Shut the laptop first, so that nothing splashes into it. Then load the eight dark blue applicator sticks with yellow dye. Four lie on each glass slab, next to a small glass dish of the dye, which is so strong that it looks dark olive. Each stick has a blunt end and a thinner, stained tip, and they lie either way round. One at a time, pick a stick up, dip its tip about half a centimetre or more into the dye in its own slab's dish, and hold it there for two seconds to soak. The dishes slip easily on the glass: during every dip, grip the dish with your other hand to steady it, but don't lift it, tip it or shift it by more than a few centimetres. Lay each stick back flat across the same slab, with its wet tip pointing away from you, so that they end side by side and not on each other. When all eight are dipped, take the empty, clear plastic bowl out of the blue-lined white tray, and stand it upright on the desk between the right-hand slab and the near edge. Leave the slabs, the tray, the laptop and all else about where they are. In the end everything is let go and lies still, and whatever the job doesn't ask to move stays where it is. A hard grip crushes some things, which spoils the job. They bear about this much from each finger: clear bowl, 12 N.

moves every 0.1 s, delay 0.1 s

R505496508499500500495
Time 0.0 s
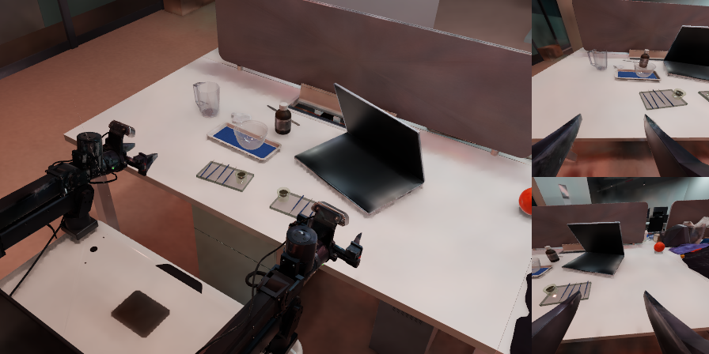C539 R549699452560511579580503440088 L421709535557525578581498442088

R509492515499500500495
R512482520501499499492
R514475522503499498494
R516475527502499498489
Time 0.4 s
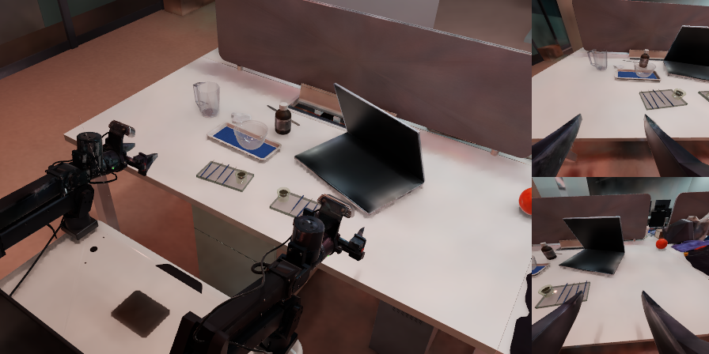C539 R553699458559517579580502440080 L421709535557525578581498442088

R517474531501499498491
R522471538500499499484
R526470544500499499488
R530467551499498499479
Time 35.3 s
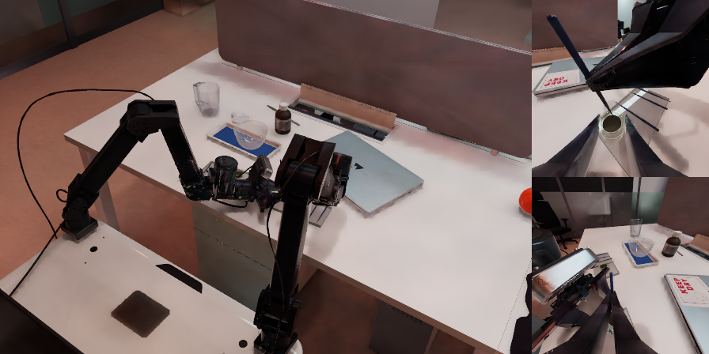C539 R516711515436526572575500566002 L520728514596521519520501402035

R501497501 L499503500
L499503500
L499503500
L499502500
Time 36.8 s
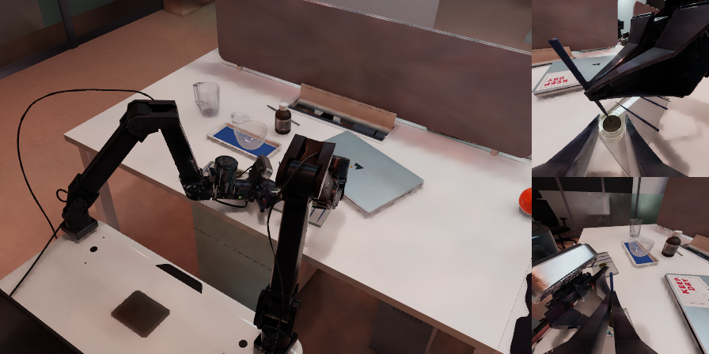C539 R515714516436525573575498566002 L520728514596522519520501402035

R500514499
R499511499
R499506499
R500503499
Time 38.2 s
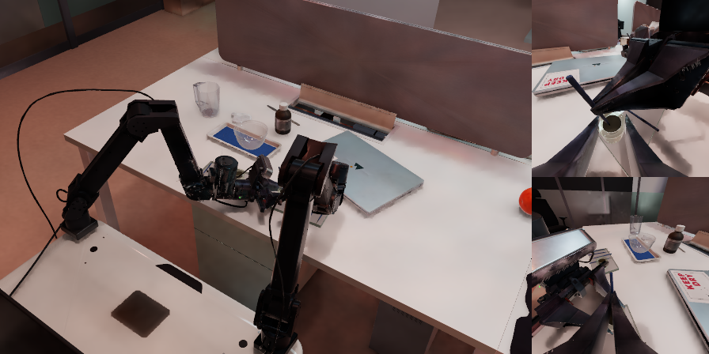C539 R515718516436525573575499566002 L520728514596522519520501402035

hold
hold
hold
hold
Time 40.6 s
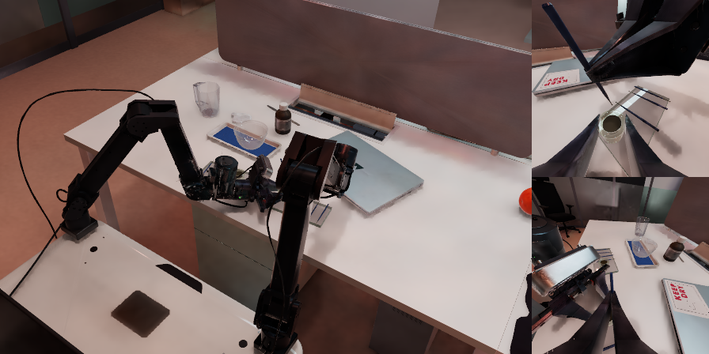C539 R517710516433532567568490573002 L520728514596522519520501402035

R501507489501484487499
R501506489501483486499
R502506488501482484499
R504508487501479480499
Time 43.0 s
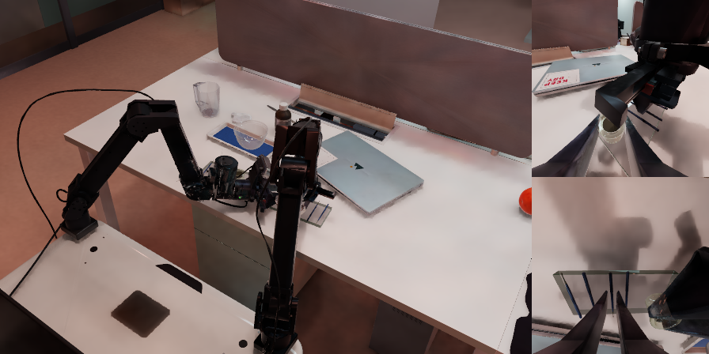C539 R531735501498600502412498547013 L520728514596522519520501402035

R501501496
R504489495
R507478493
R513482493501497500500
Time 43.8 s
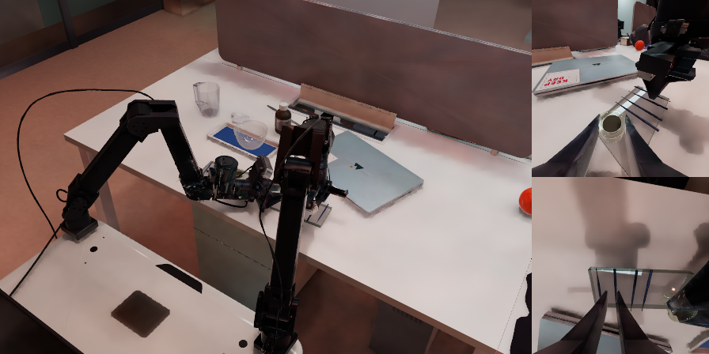C539 R537731496500600498410501544013 L520728514596522519520501402035

R497497504
R498497504
R498497504
R498497503
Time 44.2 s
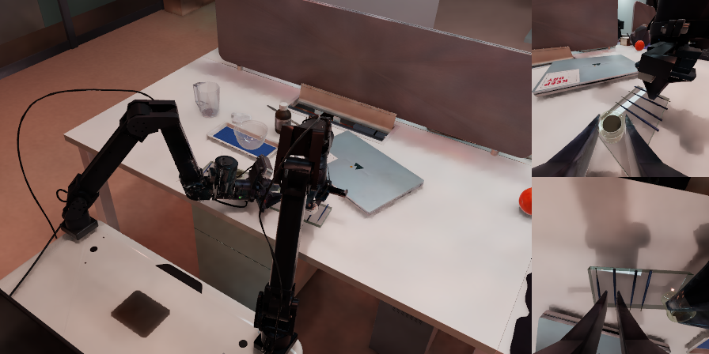C539 R537731496500600498409501542013 L520728514596522519520501402035

R499498502
R500499501
R500500501
hold
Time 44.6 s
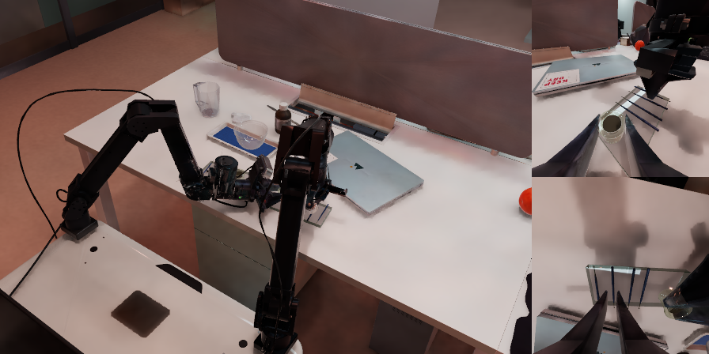C539 R537730497500600500409500542013 L520728514596522519520501402035

hold
R500506500
R500512500
R500516500
R500517500
R500513499
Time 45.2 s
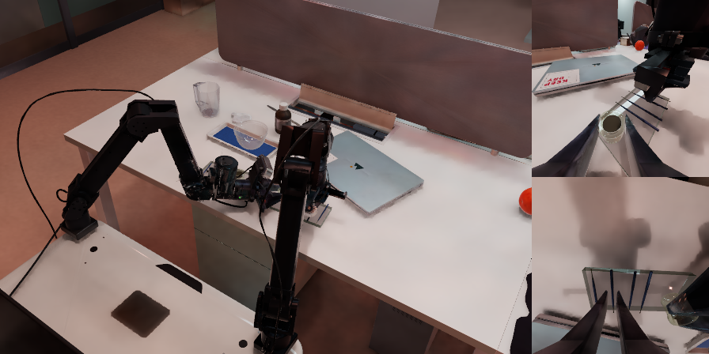C539 R537733497500600501409500542013 L520728514596522519520501402035

R500507499
R500505499499500500486
R500505499499500500486
R499505499
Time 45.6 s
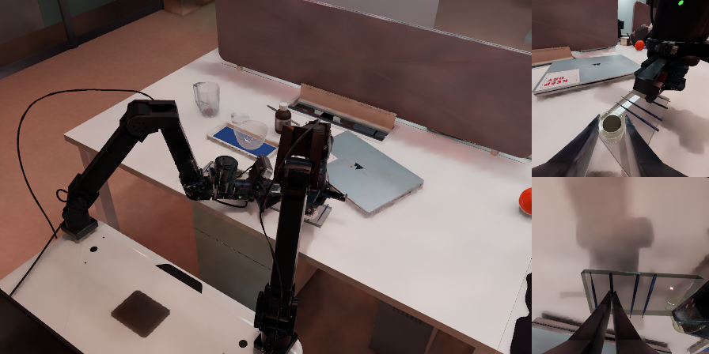C539 R537735497500600500409500542003 L520728514596522519520501402035

R498505499
R498505499
R498504499
R498504499
R498504499
R498492499
R498481499
R494471503498510510498
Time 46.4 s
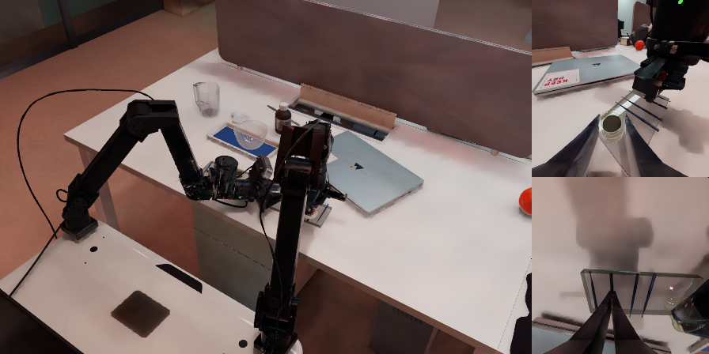C539 R537734497500600500409500542002 L520728514596522519520501402035

R490466505497521520498
R485470506495531529498
R482474504493536534498
R480475506492538536498
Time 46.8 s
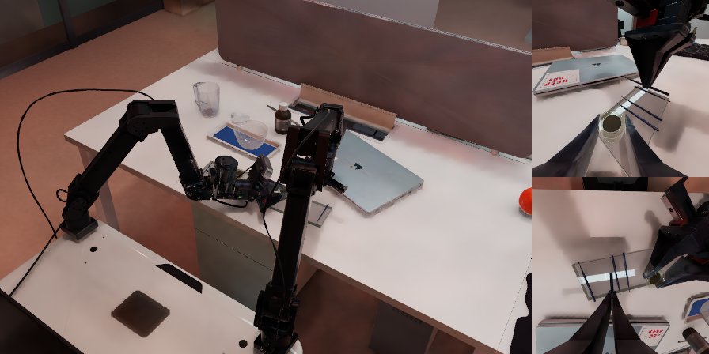C539 R534723502474597503427479565002 L520728514596522519520501402035

R479474509493538537498
R479478511493538537498
R481480513494537536498
R483483514495536534498
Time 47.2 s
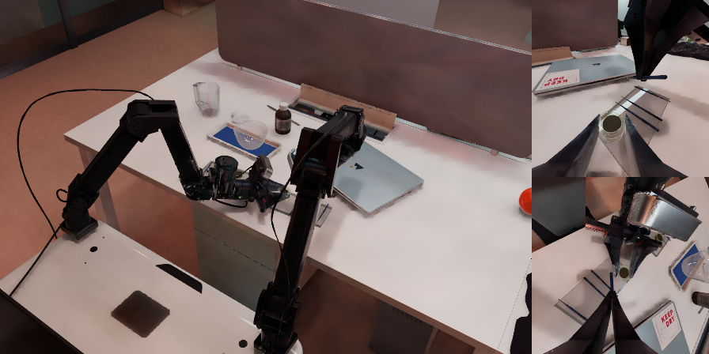C539 R526716505438577517479464591002 L520728514596522519520501402035

R485482516497534532498
R488485515498530528498
R491487515498525524498
R494487514499521520498
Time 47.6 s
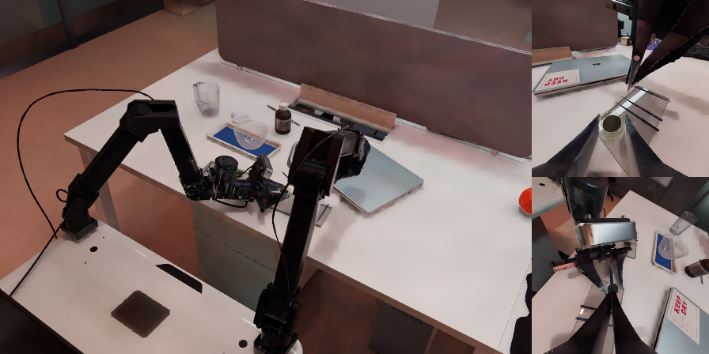C539 R521714509426553541530472591002 L520728514596522519520501402035

R495488512499518518498
R495489511500516516498
R495489511500515515498
R495488510501514514498
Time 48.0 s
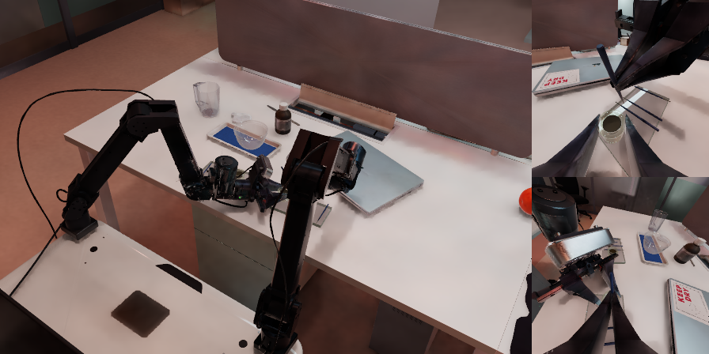C539 R518714512428540557556483581002 L520728514596522519520501402035

R496487510501513514498
R497488510501513514498
R497489510500514513498
R499489508501510508498
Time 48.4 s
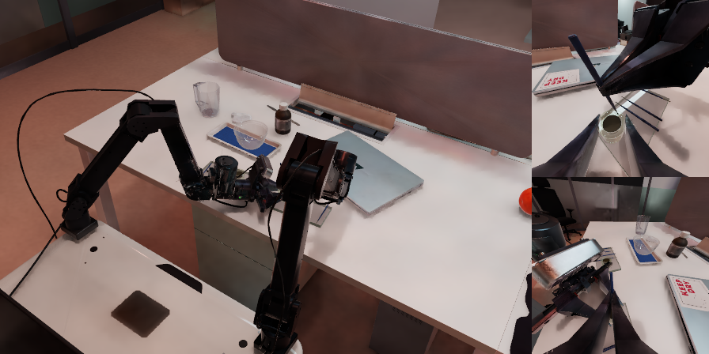C539 R516713514433529569571496571002 L520728514596522519520501402035

R502489506502505503498
R503491504
R503494503
R503494503
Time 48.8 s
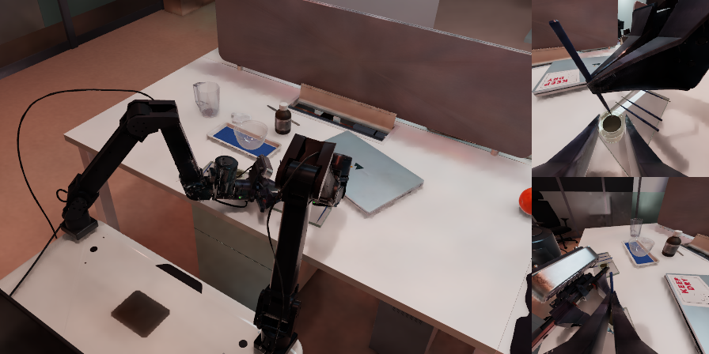C539 R516712515436526572575500567002 L520728514596522519520501402035

R503494502
R502494502
R501496502
R501498501
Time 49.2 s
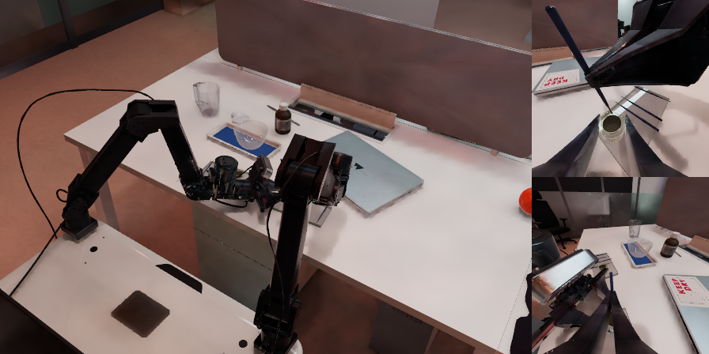C539 R516711516436525573575499566002 L520728514596522519520501402035

hold
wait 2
R497506500
R495513499
R495517499
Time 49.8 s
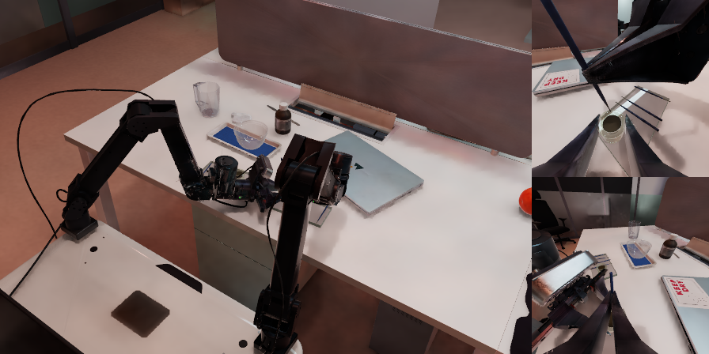C539 R516711516437525573575498566002 L520728514596522519520501402035

R497517499
R498514499
R498514499
R498511499
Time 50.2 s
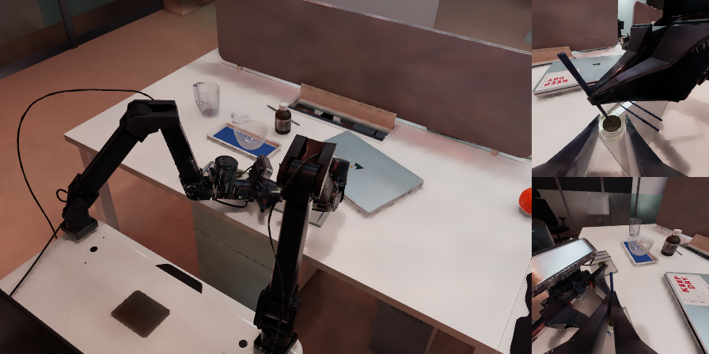C539 R515715516437525573575498566002 L520728514596522519520501402035

R498507499
R498504499
R498505499
R499505498
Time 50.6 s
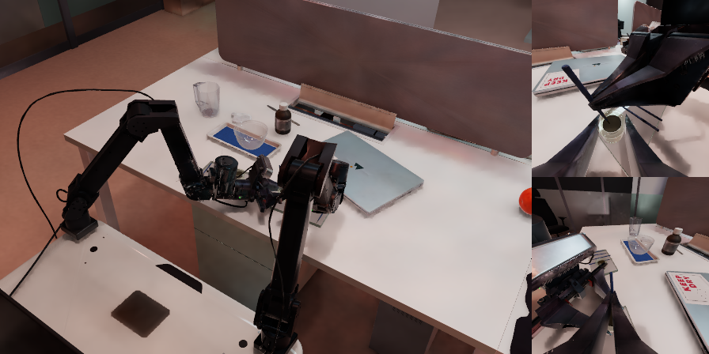C539 R515716516437525574575497566002 L520728514596522519520501402035

R499505498
R499503499
R499502500
hold
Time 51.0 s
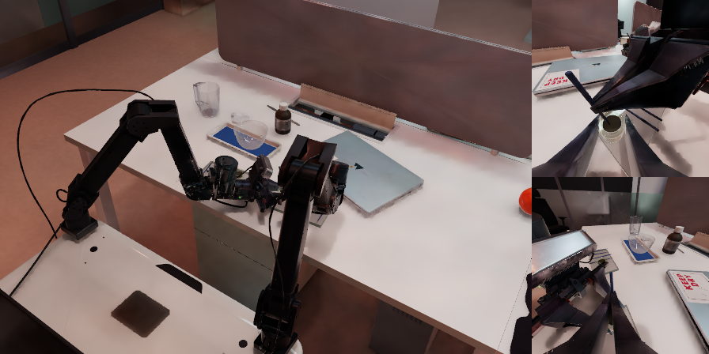C539 R515717516437525573575498566002 L520728514596522519520501402035

hold
hold
hold
hold
hold
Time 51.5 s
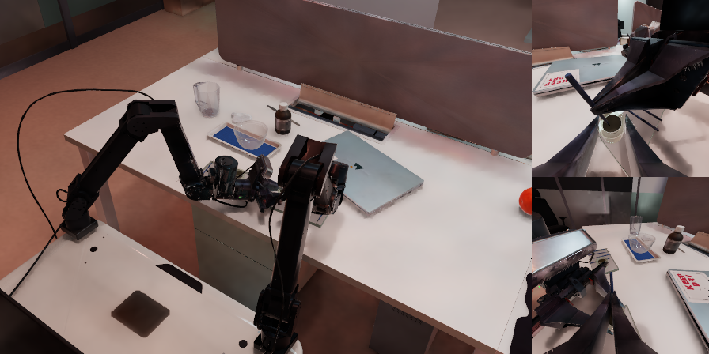C539 R515718516437525573575498566002 L520728514596522519520501402035

hold
hold
hold
hold
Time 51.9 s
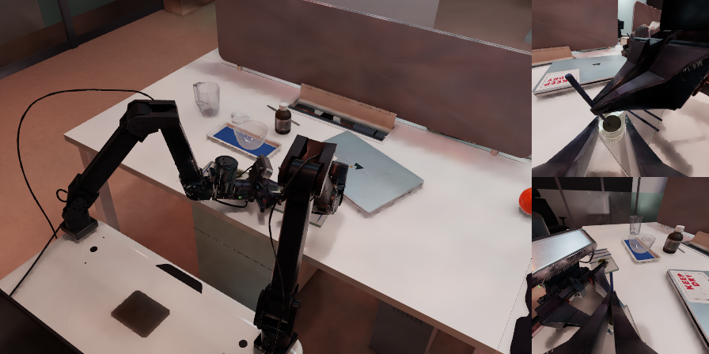C539 R515718516437525573575498566002 L520728514596522519520501402035

hold
hold
hold
hold
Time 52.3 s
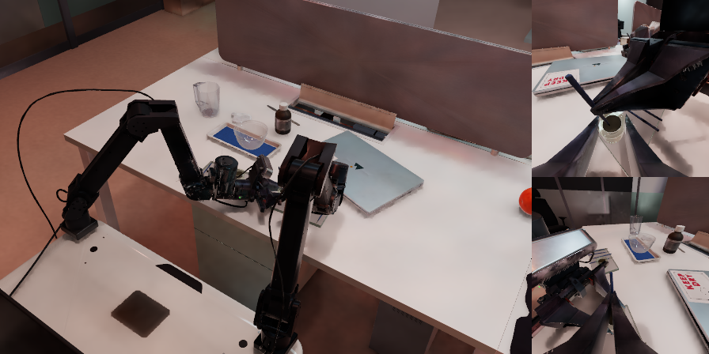C539 R515718516437525573575498566002 L520728514596522519520501402035

hold
hold
hold
hold
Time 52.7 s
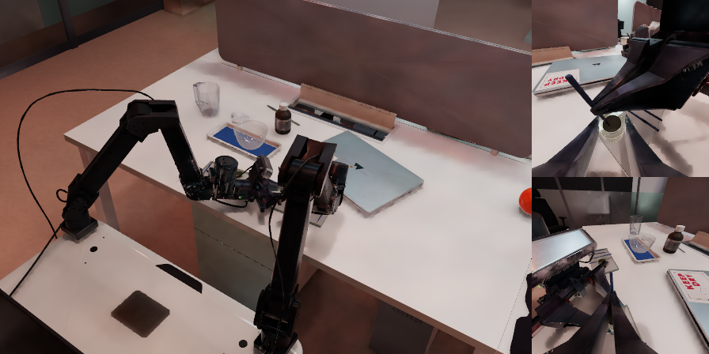C539 R515718516437525573575498566002 L520728514596522519520501402035

hold
hold
hold
hold
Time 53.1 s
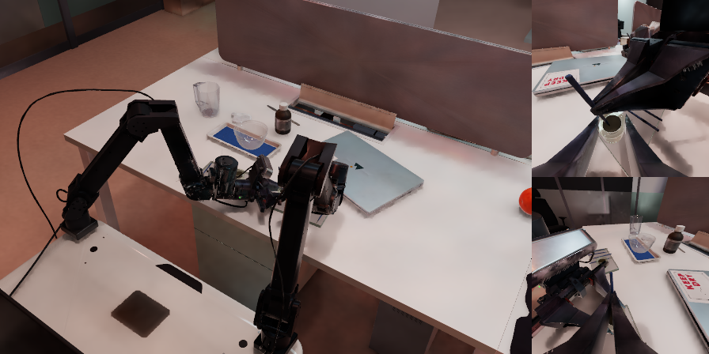C539 R515718516437525573575498566003 L520728514596522519520501402035

R500487500
R500475499500499499498
R502477498501494494498
R504489495502489489498
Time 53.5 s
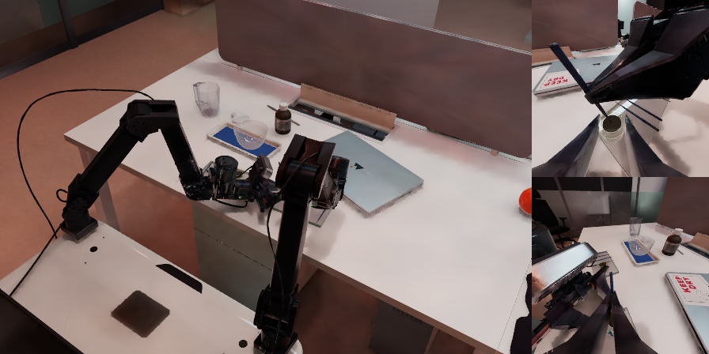C539 R515712516436526573575498566003 L520728514596522519520501402035

R504501490501486488498
R503503489501485487499
R502505489501484487499
R502506489501484488499
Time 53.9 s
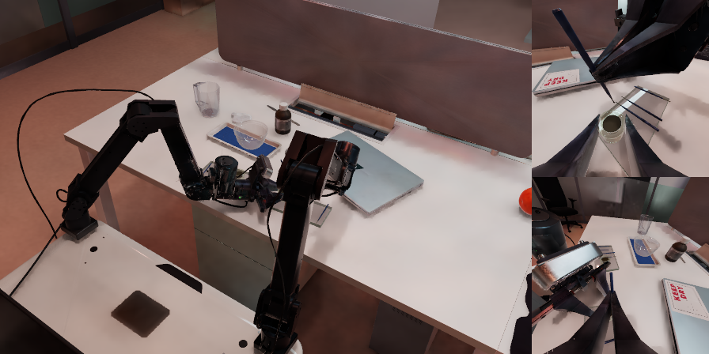C539 R518711515432535564565487575002 L520728514596522519520501402035

R503505488502483487499
R503504488502482486499
R505506486502480482499
R507508484502477479499
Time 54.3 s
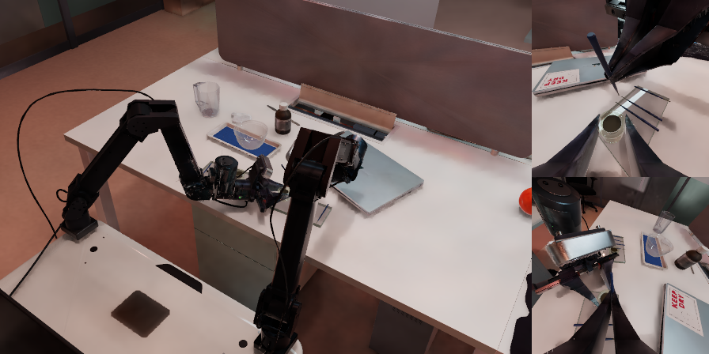C539 R520713513427548549541474587002 L520728514596522519520501402035

R509510482502472475499
R511512480502468472499
R512514479502465468499
R513514479502463467499
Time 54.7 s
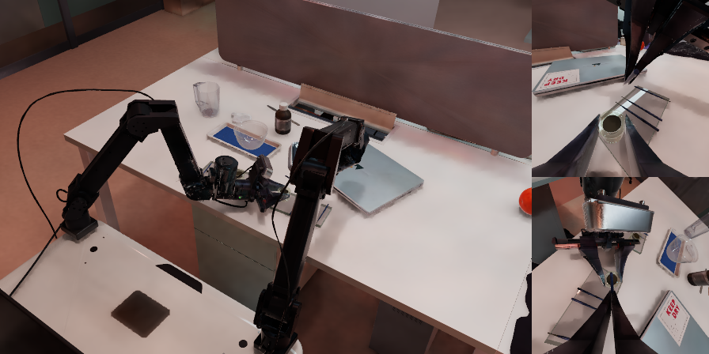C539 R525716508435571526498464593002 L520728514596522519520501402035

R515516479502462466499
R517517479502462465499
R519517481502461464499
R519514484503461464499
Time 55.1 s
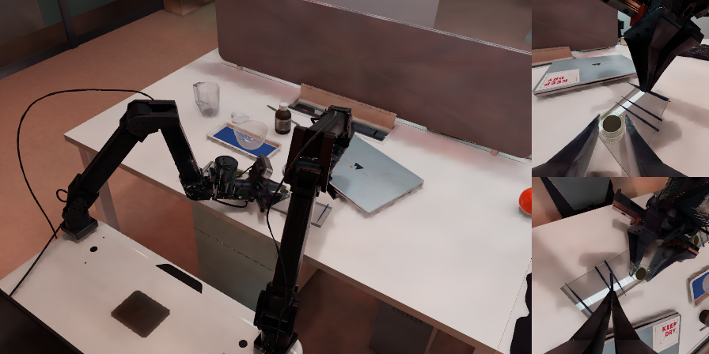C539 R531724501465594504441475577002 L520728514596522519520501402035

R517519488503469471499
R514523492502477478499
R510521496501488488499
R505516499501494495498
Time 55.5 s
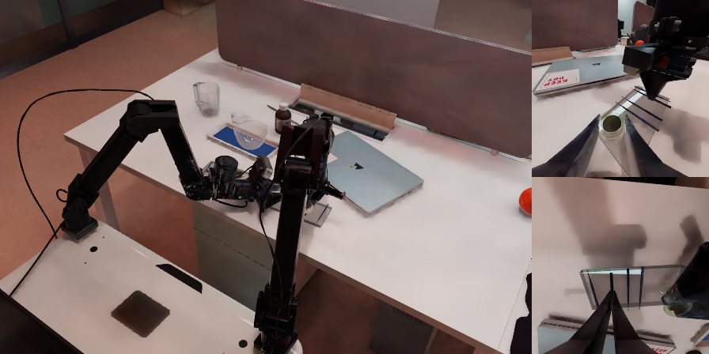C539 R536732497497600499413498550002 L520728514596522519520501402035

R503507499
R501502498
R501501497499500500514
R501501497499500500512
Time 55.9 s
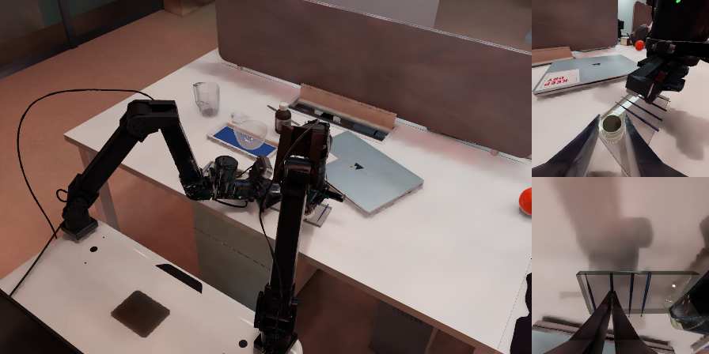C539 R536735497499600501412499547004 L520728514596522519520501402035

R501501497499500500508
R500501496
R500501496
R501501497
R501487497499501500500
